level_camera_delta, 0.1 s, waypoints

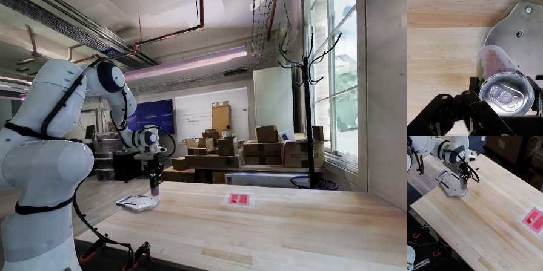R -337 301 940, 0 100 -1, -95 0 30, 53. Camera 473, 0 4 100, 100 6 0

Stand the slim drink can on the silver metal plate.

R439504517502499500459
